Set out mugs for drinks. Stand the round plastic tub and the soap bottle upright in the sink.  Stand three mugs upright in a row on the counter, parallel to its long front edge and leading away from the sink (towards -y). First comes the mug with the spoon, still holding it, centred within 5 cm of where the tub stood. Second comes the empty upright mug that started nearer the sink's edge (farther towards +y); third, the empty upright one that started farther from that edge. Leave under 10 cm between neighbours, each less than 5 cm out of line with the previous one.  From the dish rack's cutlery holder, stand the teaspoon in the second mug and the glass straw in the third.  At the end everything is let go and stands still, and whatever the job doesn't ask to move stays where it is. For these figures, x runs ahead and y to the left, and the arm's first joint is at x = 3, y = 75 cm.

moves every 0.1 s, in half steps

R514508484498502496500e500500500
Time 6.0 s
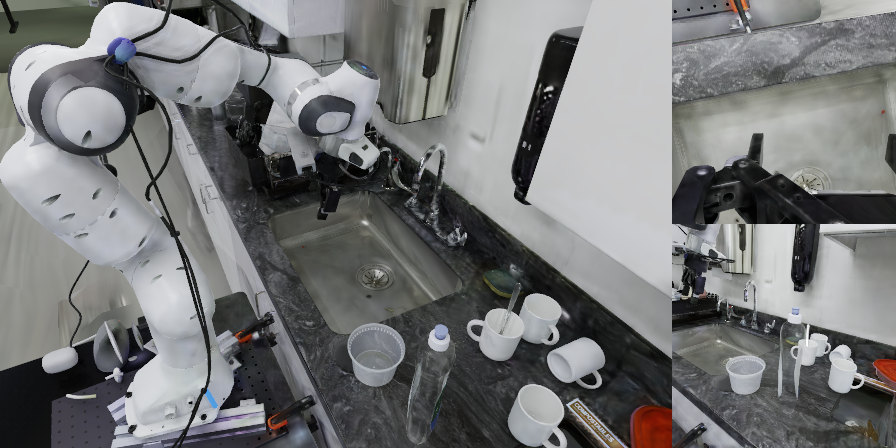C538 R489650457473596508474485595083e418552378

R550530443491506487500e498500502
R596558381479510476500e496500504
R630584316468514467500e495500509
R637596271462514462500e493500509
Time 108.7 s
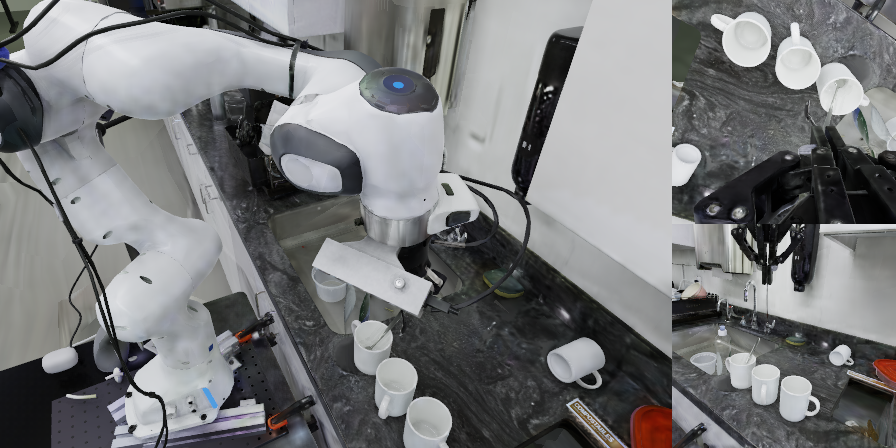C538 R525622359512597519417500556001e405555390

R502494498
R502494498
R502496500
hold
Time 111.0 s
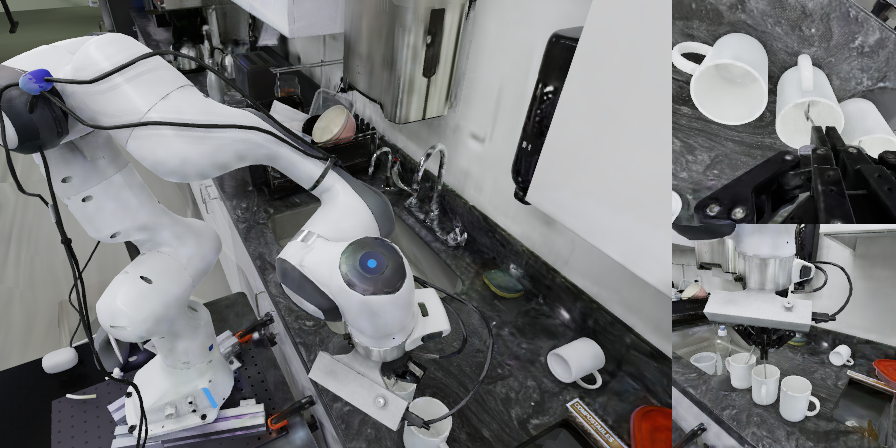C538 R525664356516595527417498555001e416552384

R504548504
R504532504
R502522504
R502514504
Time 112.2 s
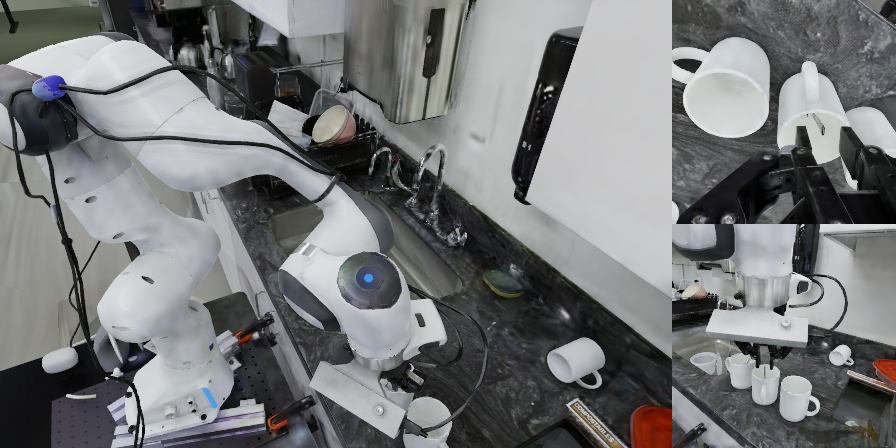C538 R525669356517595527417499555024e418552383

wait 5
R495472494
R491448489
R487410491
R483380492
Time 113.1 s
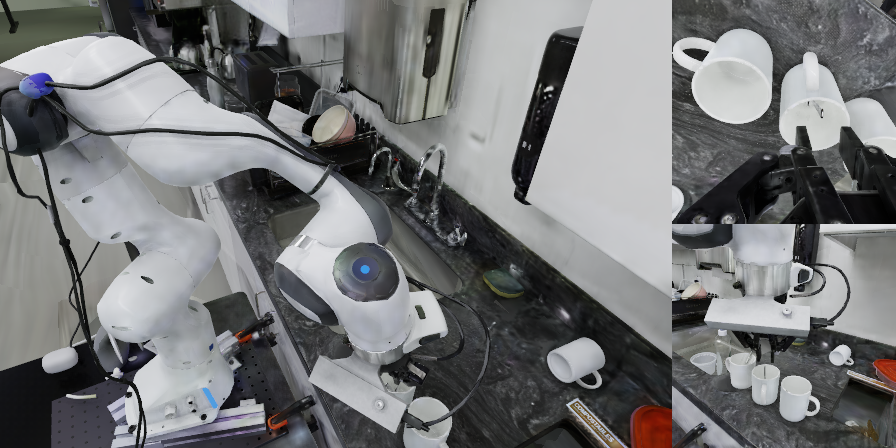C538 R525663356519594528416501555024e414552384

R464376518499496508500
R444384546499494514500
R434410563500494516500
R431432567498494518500
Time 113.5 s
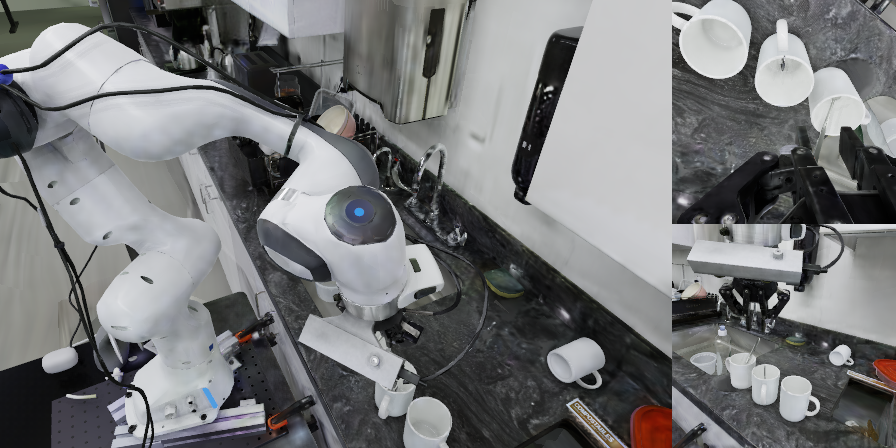C538 R520646364515594531414497551024e403555388

R434448563498496518500
R438454561498496518500
R438456561498496518500
R442458558498496516500
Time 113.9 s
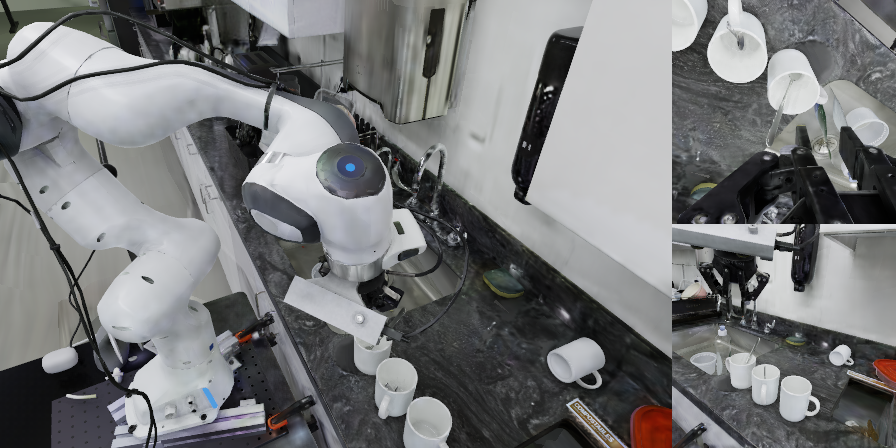C538 R512639374509594534412491546024e394559391

R442454560498496516500
R442450560498496516500
R444450562498498516500
R450452559497498514500
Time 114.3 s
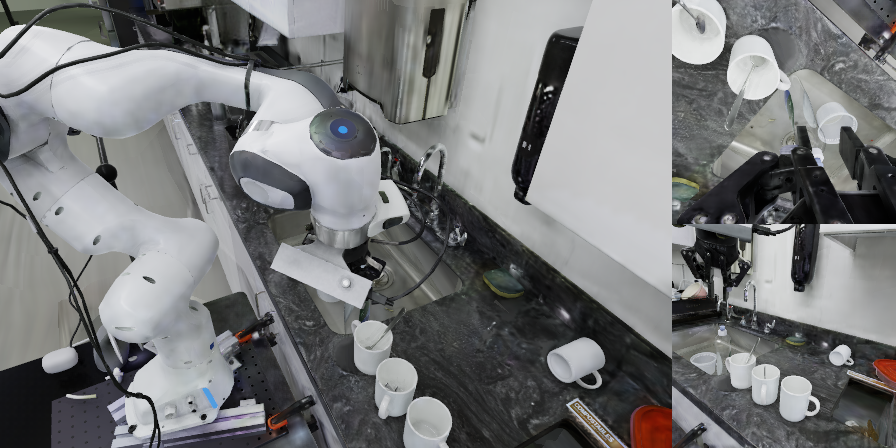C538 R504633384502594535410486542024e388563392

R455456555499500514500
R463462546499500512500
R468468538499500512500
R475472529499502512500
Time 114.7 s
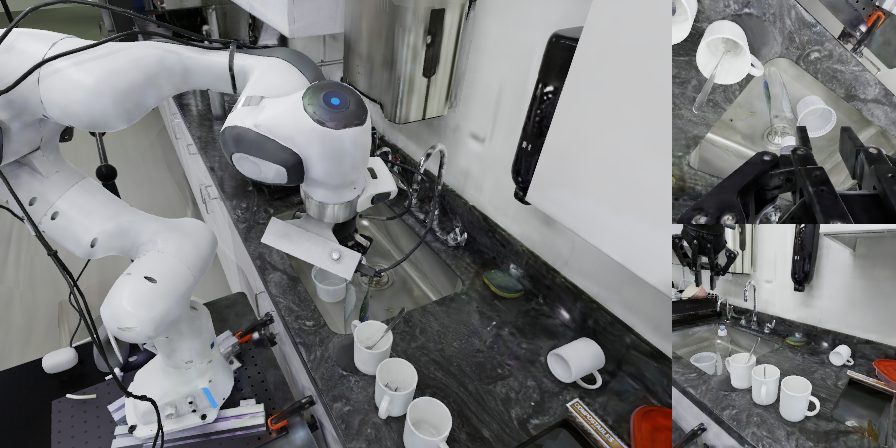C538 R498628391498593536409483539024e383565392

R478476524497502510500
R484480520497504510500
R486482518497504510500
R486482516497504510500
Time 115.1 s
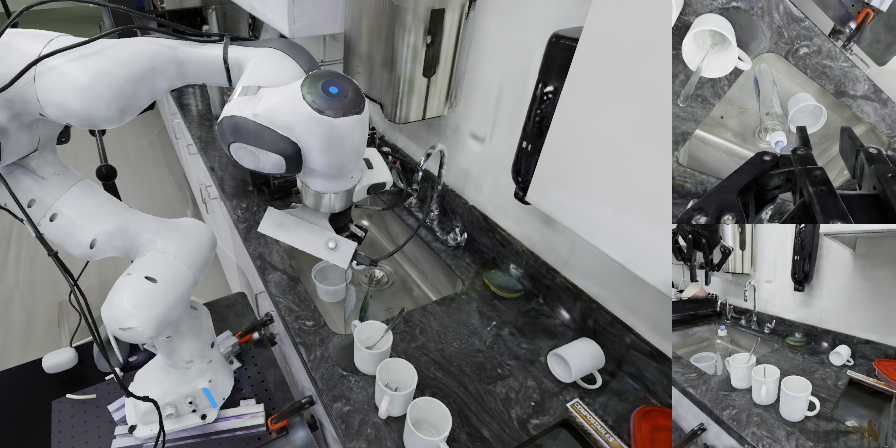C538 R496626394496593537409481537024e382566392

R486482516497504510500
R486482516497504510500
R489486511497504508500
R493488507497506508500
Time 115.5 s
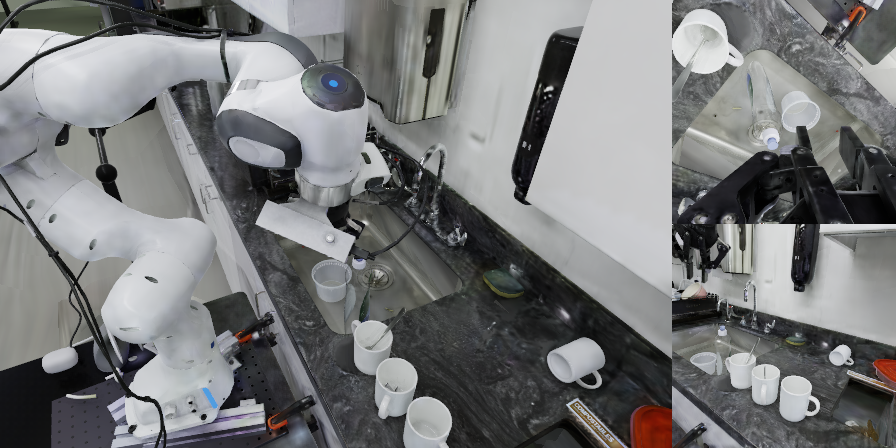C538 R495624396495593537409480536024e382566392

R494490505497506506500
R496492502497506506500
R496492502497506506500
R496494500497506508500
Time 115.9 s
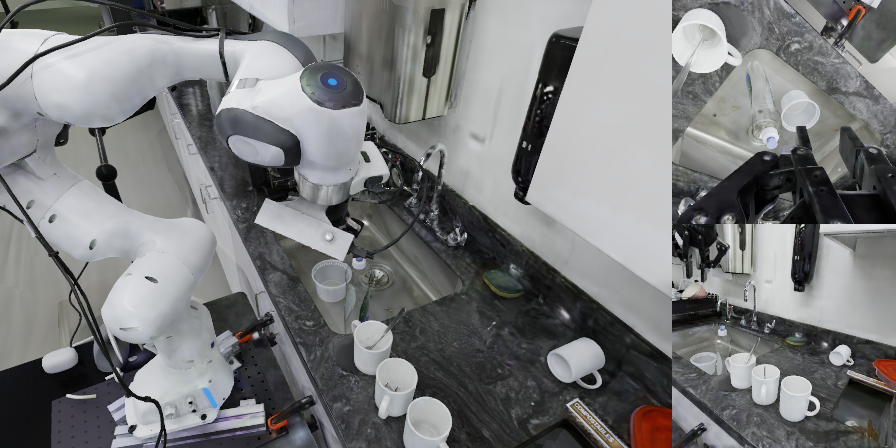C538 R495624396494593537409480537024e381567392

R496494500497504506500
R500496498496504504500
R502498496
R501500494
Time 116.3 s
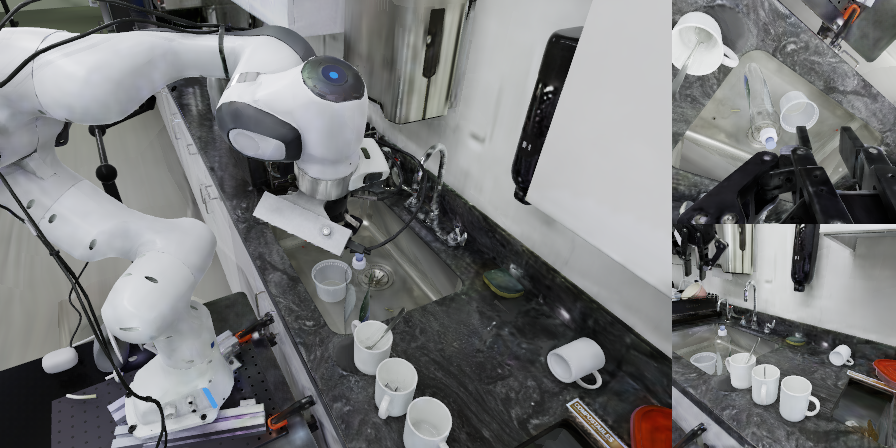C538 R494623397493593536411478539024e382567392

R501502494
R501502494
R501502494
R501502494
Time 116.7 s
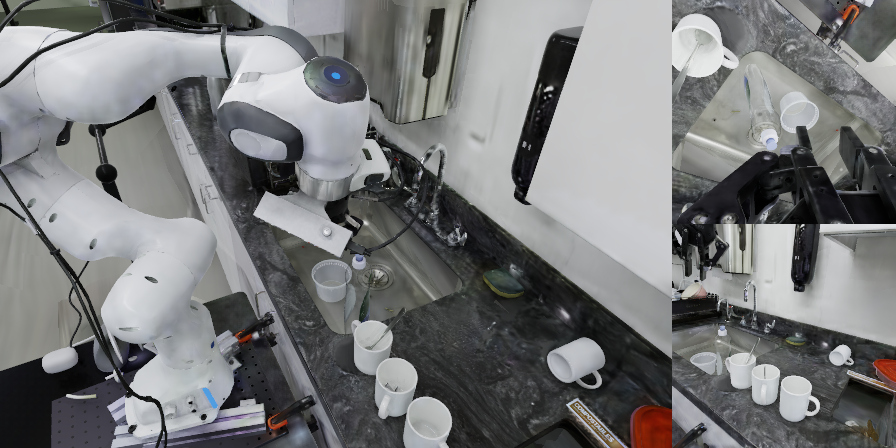C538 R494623397493593536411478540024e382566392

R500502496
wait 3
R502498502e504498496
R514494515500496500500e510492485
R530490533e521482470
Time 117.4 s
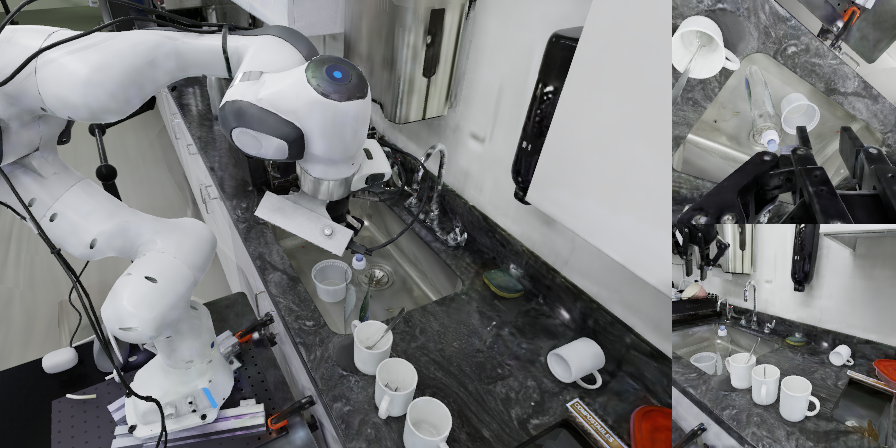C538 R495623397493593535411478540024e383565392

R548486559502494500500e537470450
R568482590504494500500e557460434
R583480622504494500500e579452424
R591478658506494501500e600446421
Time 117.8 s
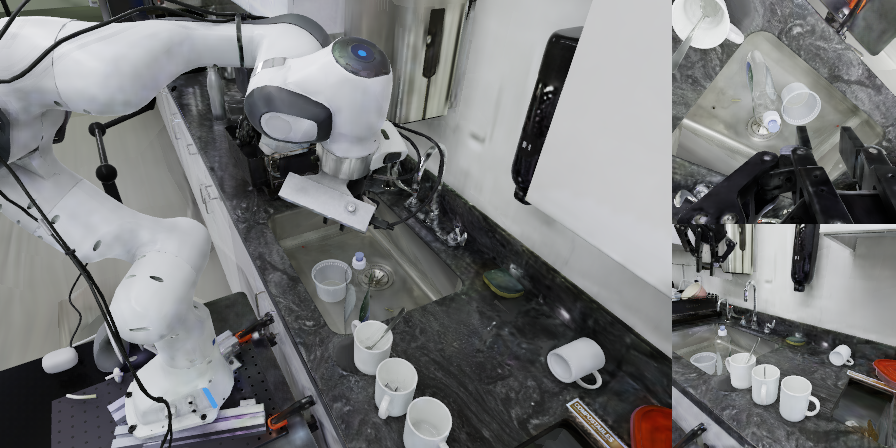C538 R502620408492594534409479536024e389561385

R592478694509494505500e623444429
R584482727511494507500e643446445
R569490756511496509500e658450468
R545498785511496511500e666458495
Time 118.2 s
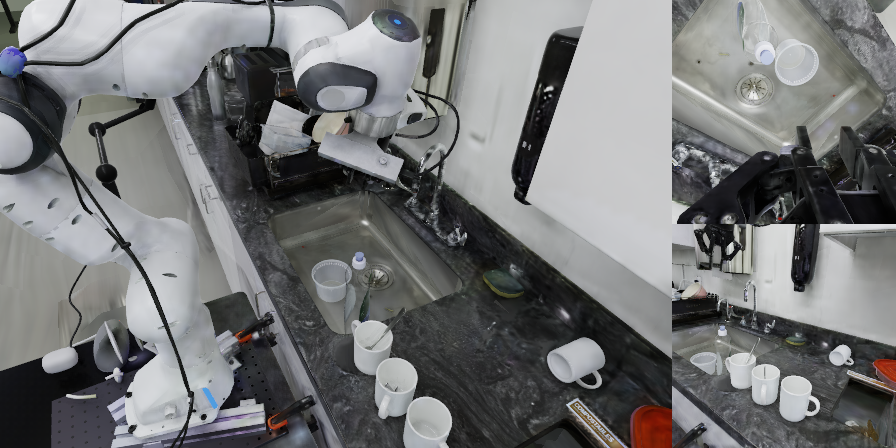C538 R512618439489593536407478530024e406555377

R528502710509498509500e625472505
R505508725509498511500e623480527
R479512747509500511500e620488550
R442518796511500513500e620496572
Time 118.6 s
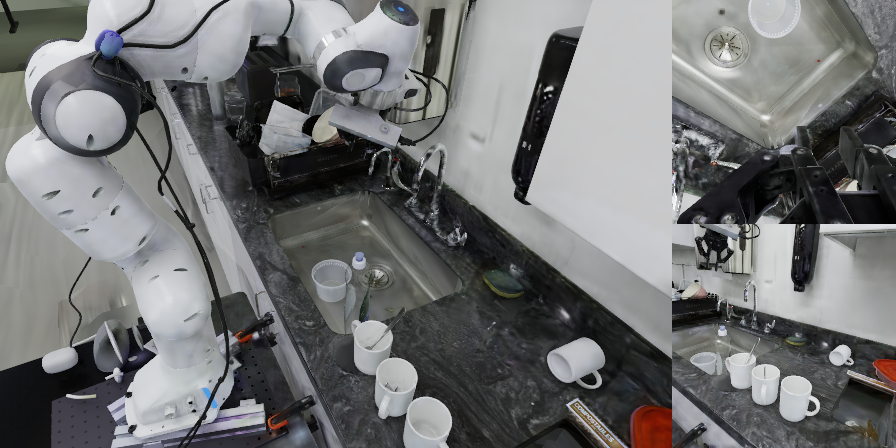C538 R511619474485591538407474526024e423551380

R447516729507502511500e591500563
R418528738505500514500e585506582
R392534740506502516500e573514599
R415524686507504511500e552512577
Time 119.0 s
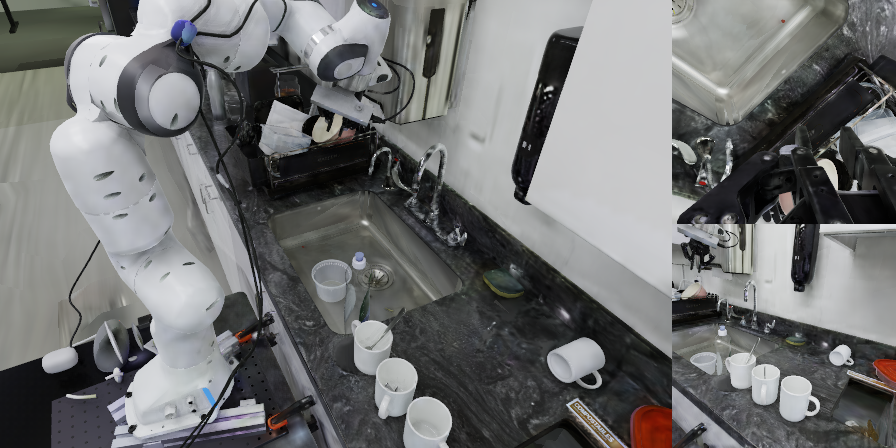C538 R497623508479590539408469523024e434552391

R380534699505502514500e544520592
R352542702505502514500e531526601
R317546712504502516500e520532613
R358538659503502512500e511526589
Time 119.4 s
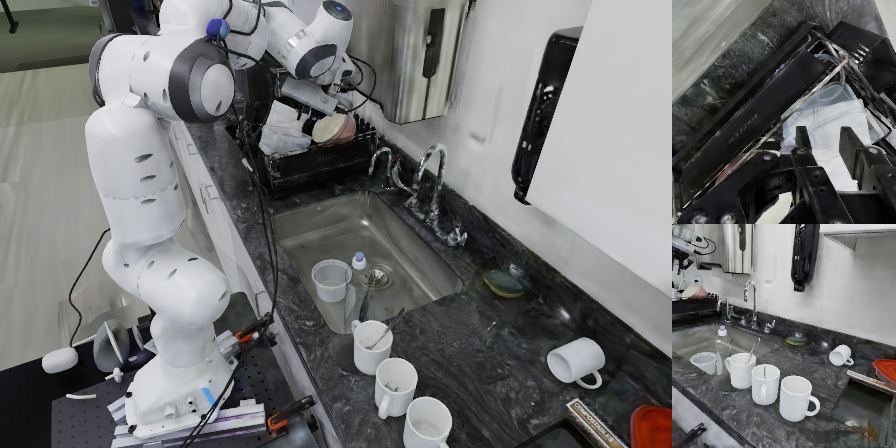C538 R474628536474588540409464520024e439555403

R354542644501504512500e499530589
R364540623501504512500e490530581
R363536613501506512500e484530576
R373534596501504510500e481528566
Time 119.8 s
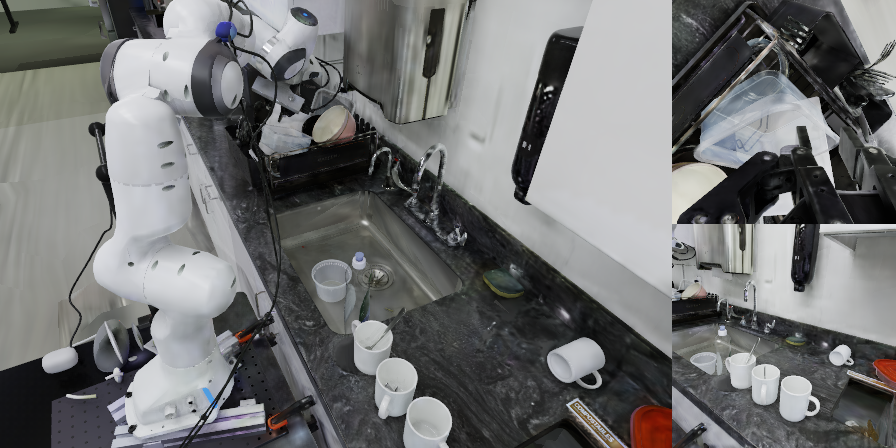C538 R451634553469587539410460519024e438558415

R409526570503506508500e485522548
R452516543503506506500e491514529
R486506524502508504500
R499500514502508504500
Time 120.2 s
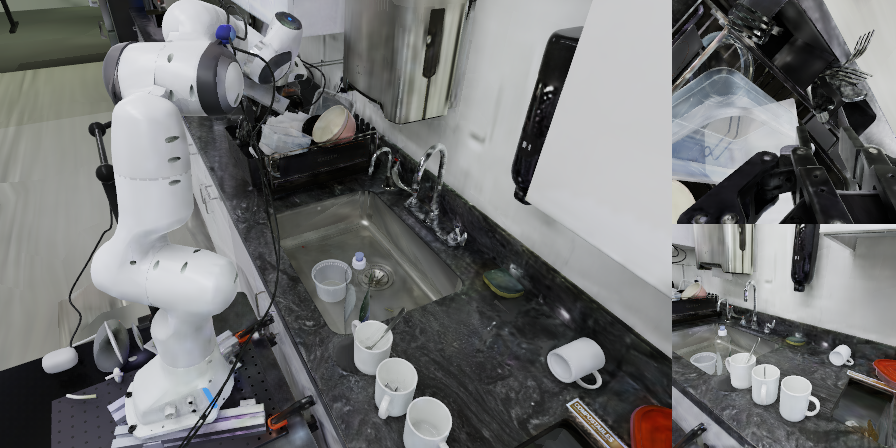C538 R443637559468586539411459518024e436561420

R499498510502508504500
R495500509502506504500
R493502509500506504500
R495504507
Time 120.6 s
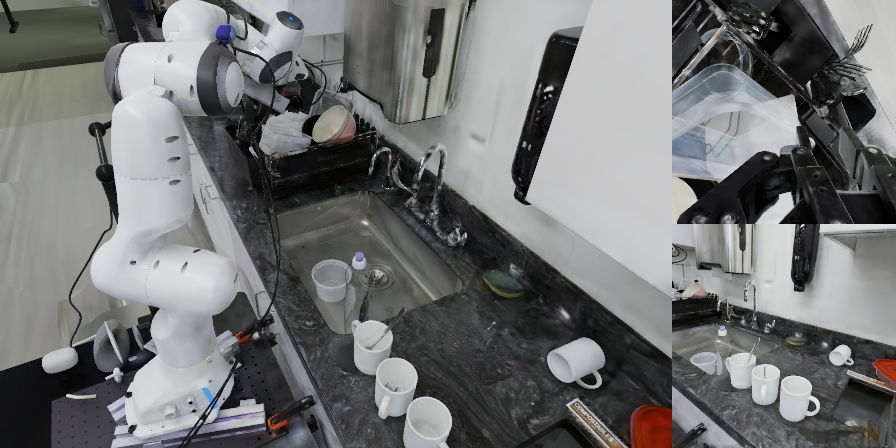C538 R443636560467586540412457520024e436561420

R495504507
R496502504
hold
hold
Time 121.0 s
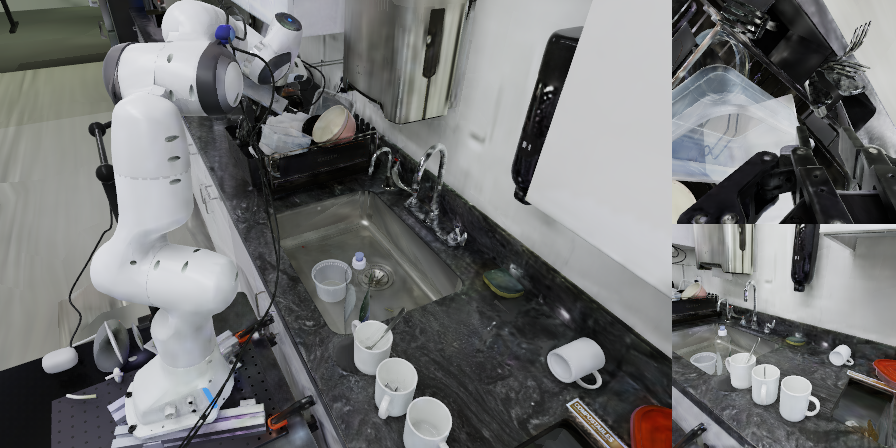C538 R443637560467586540412457521024e436561420

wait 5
R492514505
R487526509
R483534514
R482538518
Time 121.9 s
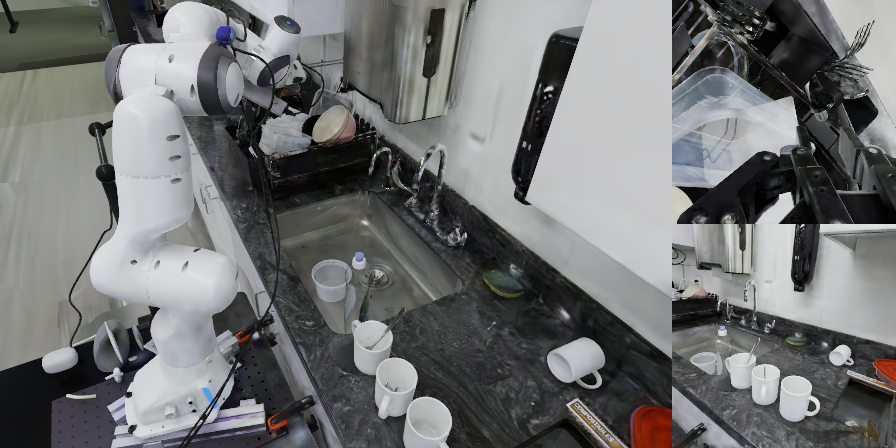C538 R441640561468586540412457521024e436562422

R486534516
R488530515
R490526515
R490522515
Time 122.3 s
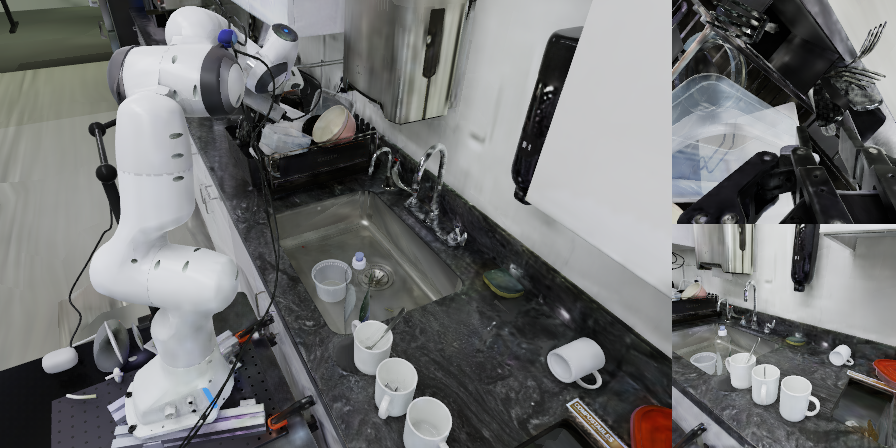C538 R440645563468586539412457521024e436563424

R491516513
R491514511
R491514511
R491514509
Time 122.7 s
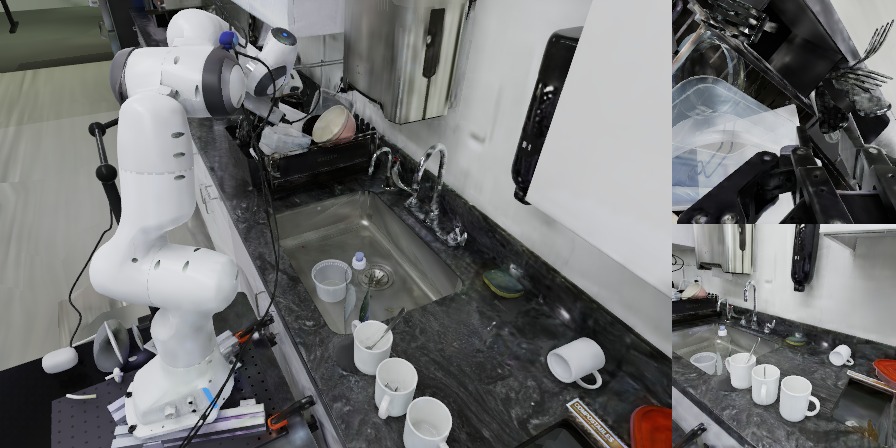C538 R439647564468586539412457522024e436564426

R488514505
R488512501
R490508499
R494506497
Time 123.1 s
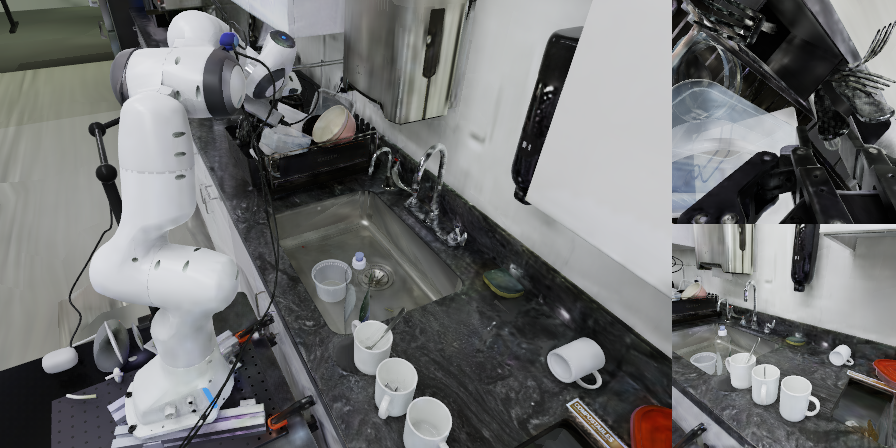C538 R438648565468586539412457521024e435565426

R496504496
R498504496
R497502494502498500476
R499498494502498500476
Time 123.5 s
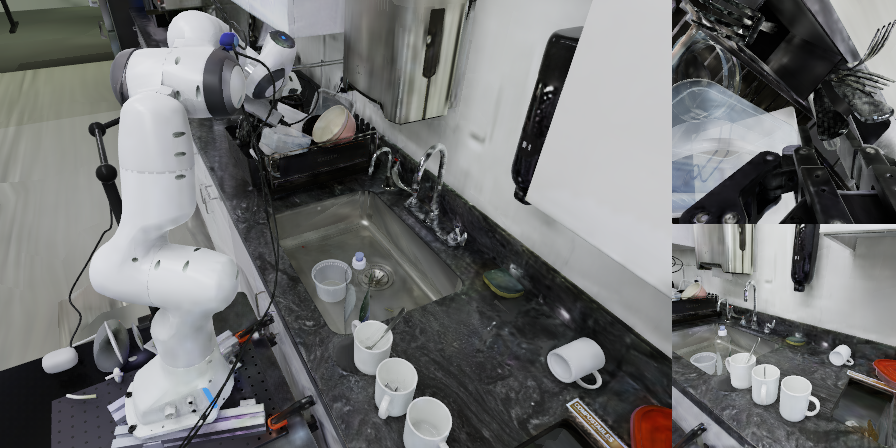C538 R438648565468586540412457521016e435565426

R499500492502498500479
R499500492502498500488
R499500492502498500491
R499500492502498500491
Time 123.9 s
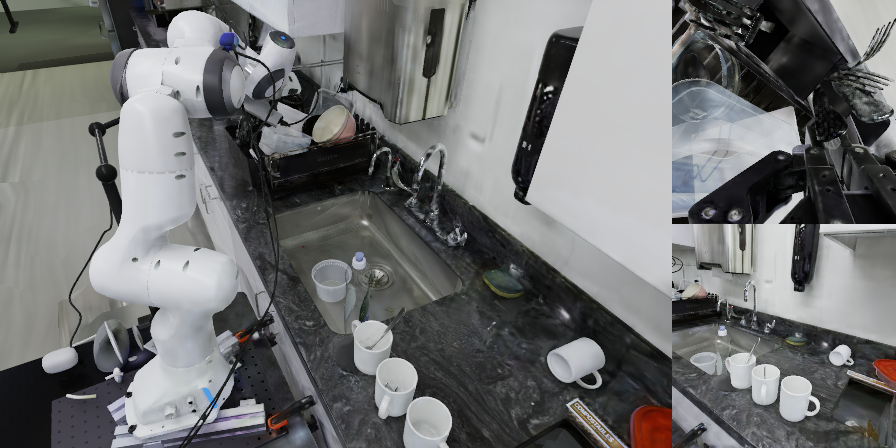C538 R438648565468586540412457521009e435565426

R499500492502498500491
R499498492
R501498492
R501498492
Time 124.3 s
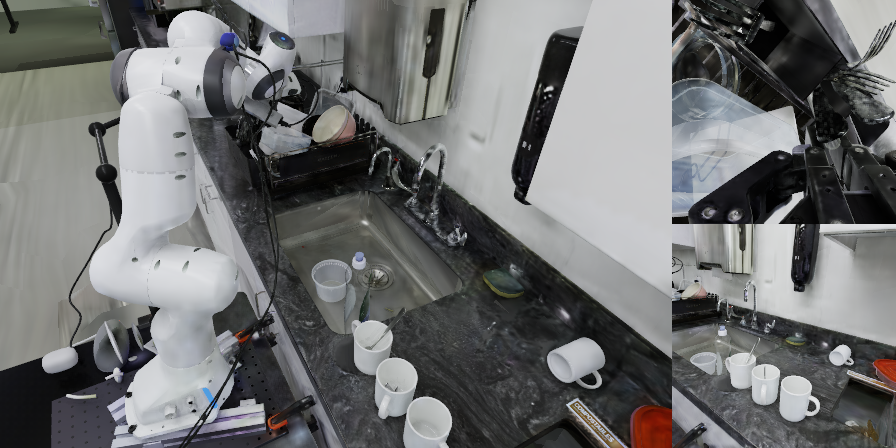C538 R438649565468585541412457520009e436564426

R501498492
R499498492
R499498492
R499500494
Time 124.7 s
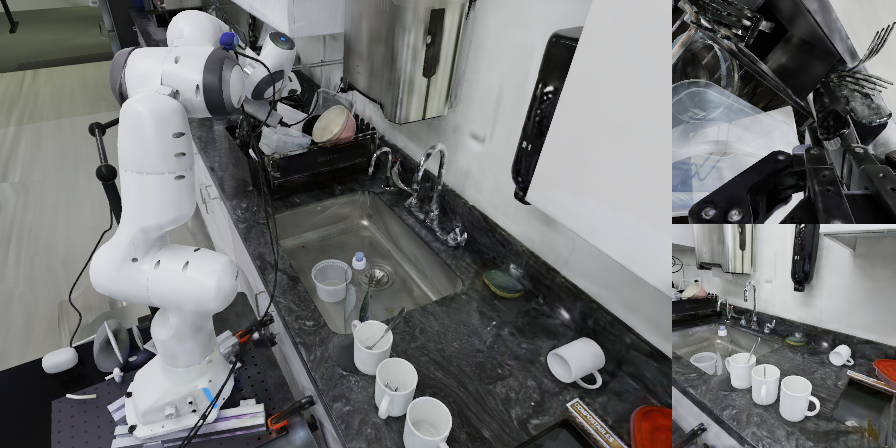C538 R437648565467585541412457520009e436564426

R502500496
R502502498
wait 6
R505490493
R509478489
R512466485
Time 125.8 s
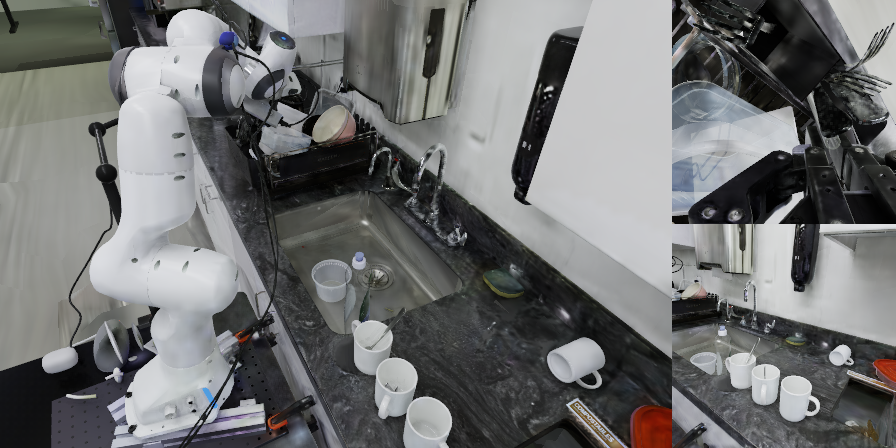C538 R438647564467585541412456520009e436563425

R512456483
R512446483
R512442483
R512426485
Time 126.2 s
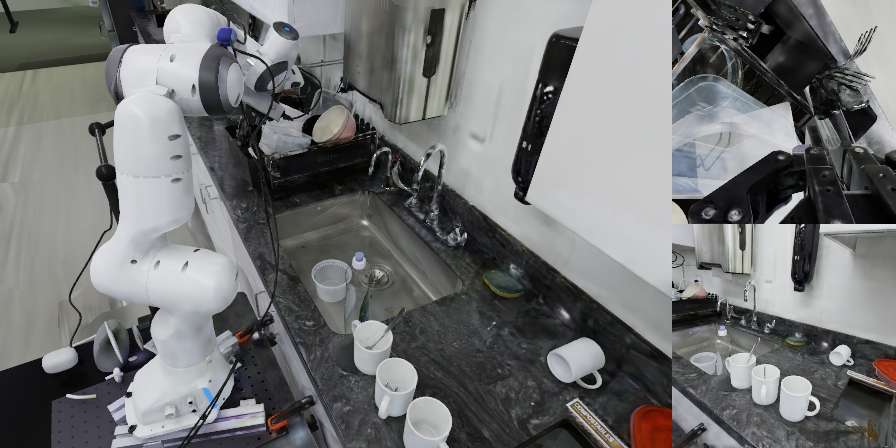C538 R440641561466585540412456520009e436562421

R512414485
R513404487
R513396489
R513394493
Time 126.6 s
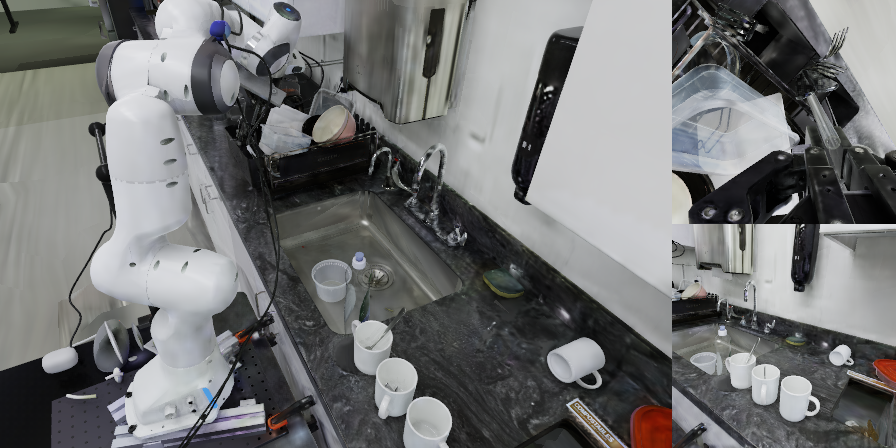C538 R441629557466585540412456518009e435559416

R516394496
R516384496
R516374496
R516358494
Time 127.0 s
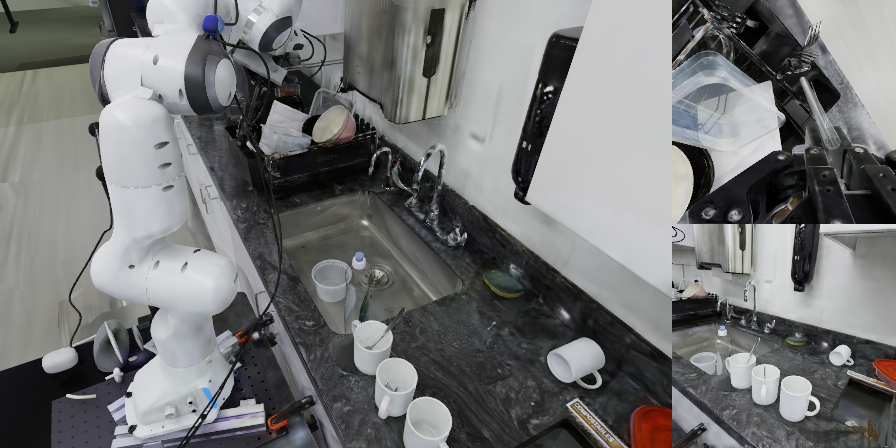C538 R443613554466585540412456518009e435557412

R517346492
R519362474491510491491
R524382459484514484491
R520422458480518480491
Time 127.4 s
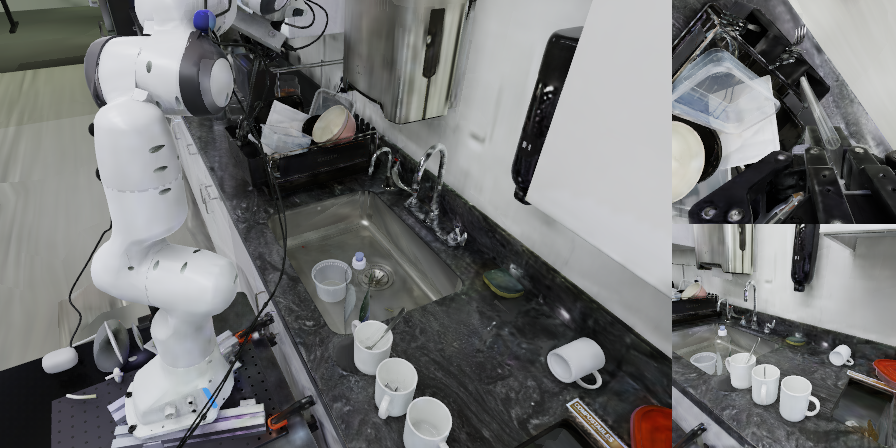C538 R446594547471588536411461522009e435556409

R516452464480518482491
R510474477484516484491
R507486487486514485491
R505488493489512487491
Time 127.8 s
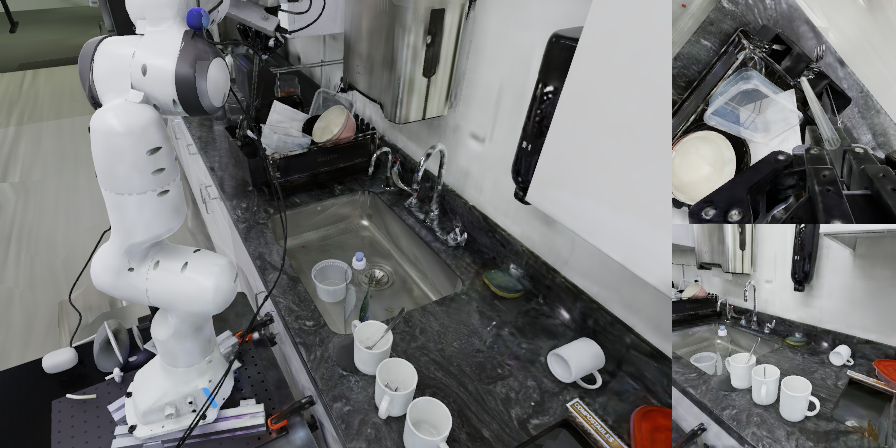C538 R448591540479593529409471530009e434555407

R504486498491512489491
R502484498493510491491
R502482500495510490491
R502482498495510490491
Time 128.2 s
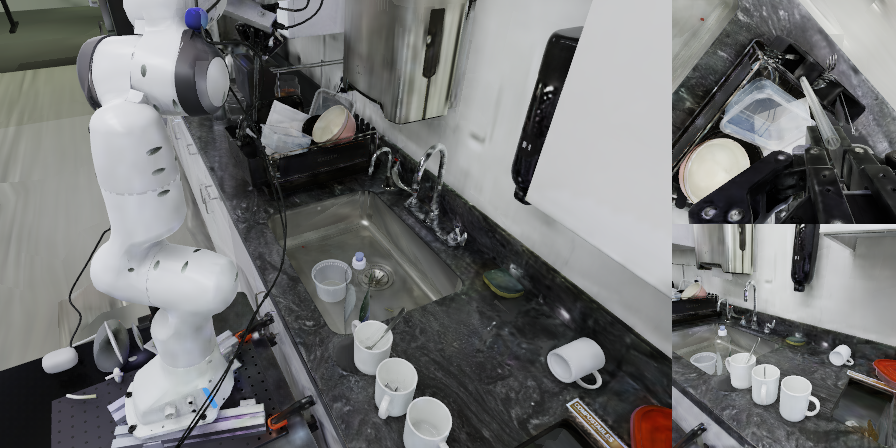C538 R449591537484595525409476534009e434555407

R500482502497510492491
R499484506499508494491
R497484512500506496491
R497486514502506496491
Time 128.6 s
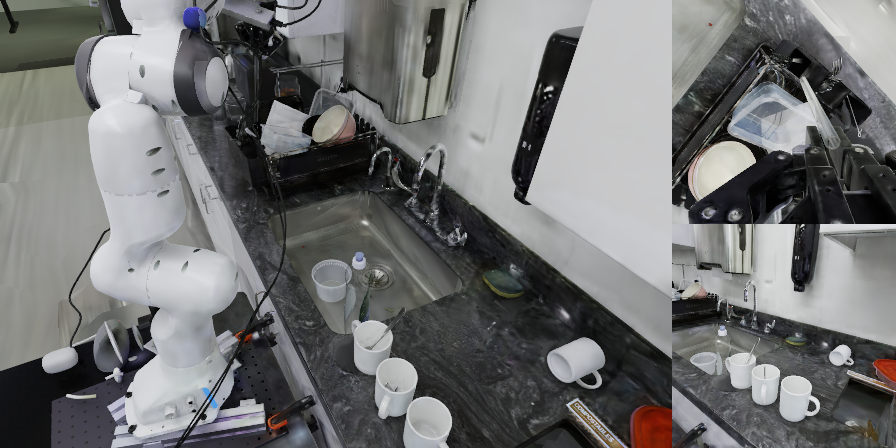C538 R449590535486596524409478535009e434555406

R498486516502506496491
R496486519502506496491
R496488517
R498492516
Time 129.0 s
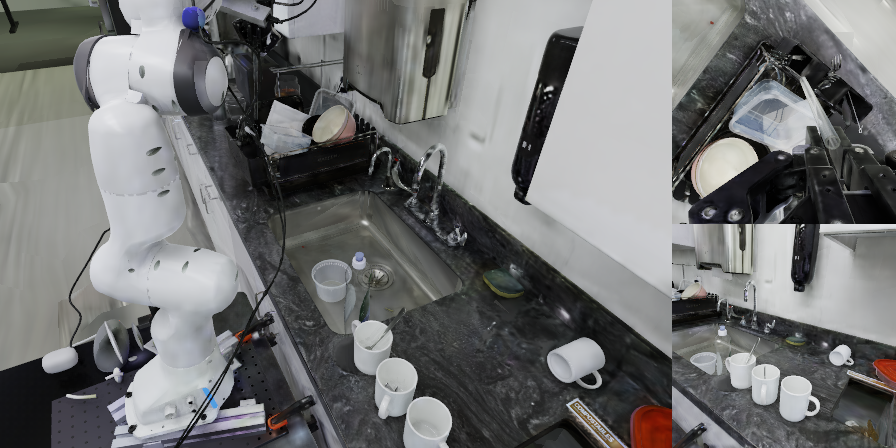C538 R448588536488596524410479537009e434555407

R501498514
R505504510
R505506506
R504504502
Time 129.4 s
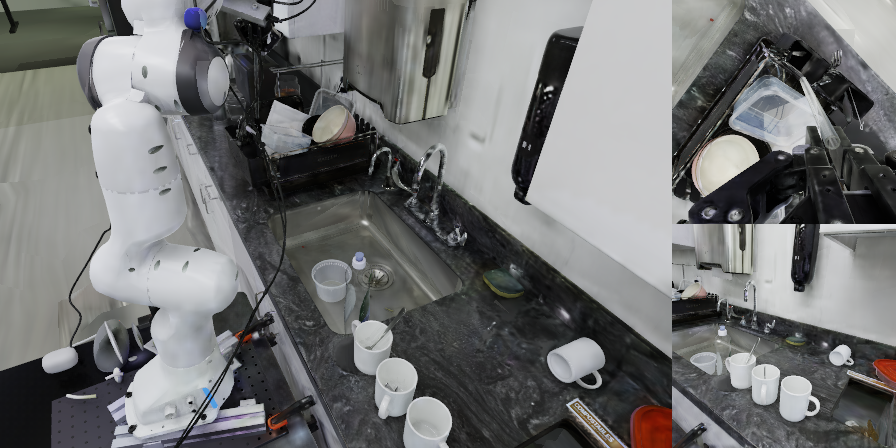C538 R449589538488596524410479538009e434555408

hold
R498498498
R498496496
R498498496
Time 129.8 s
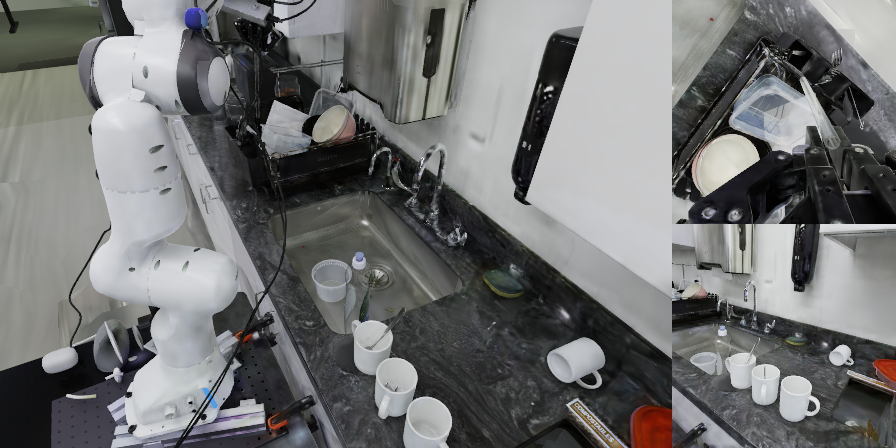C538 R449588538488596524410479538009e434556408

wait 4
R519496490500502500491e501496490
R571486465501510494491e505490469
R649468422505520485491e508482439
R731450360506532477491e508474399
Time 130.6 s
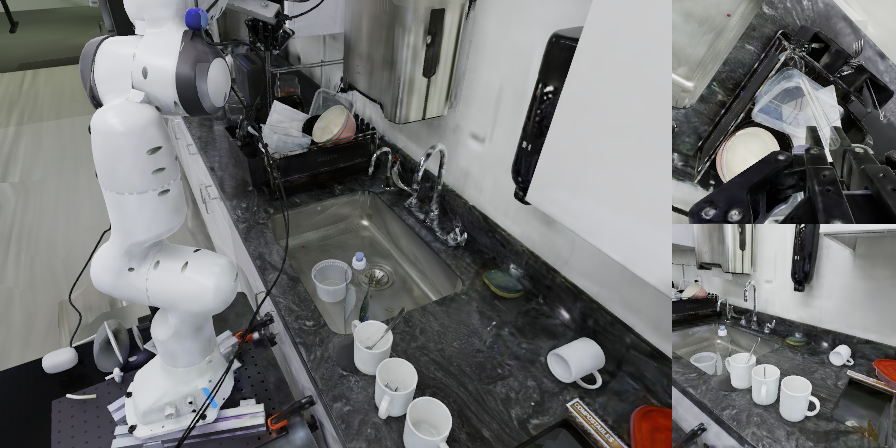C538 R462586534495597525412483544009e435555406

R684458372504526481491e502478405
R714454313504532479491e493476374
R741458244504540476491e480480345
R683476290502530482491e481486371
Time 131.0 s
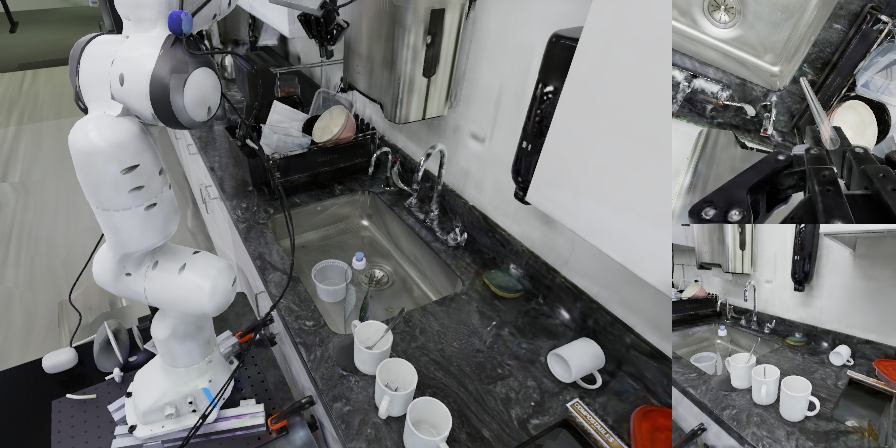C538 R500577506512596525421493561009e436552392

R702478218502536482491e464494343
R619494305503524488491e468498383
R642504224502534484491e449510356
R588510304503522488491e456510390
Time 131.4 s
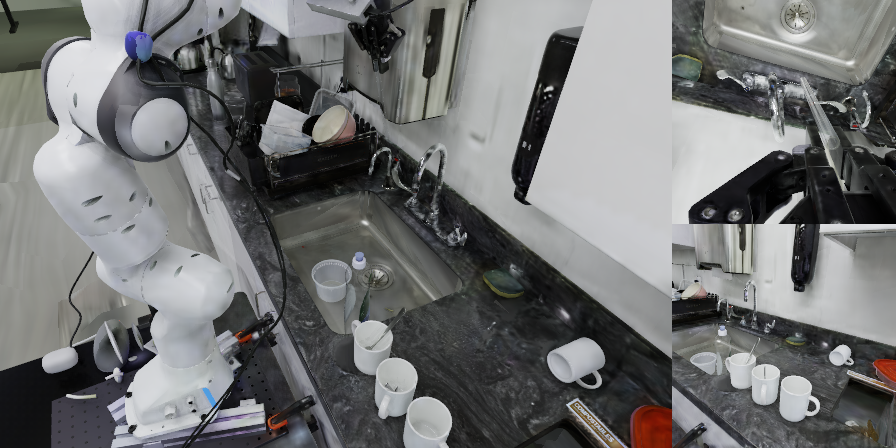C538 R526573468523595521434499575009e433552374

R609522211502532484491e433524360
R565522292503520488491e443522391
R569542209503528486491e418540366
R533538298505516489491e433534398
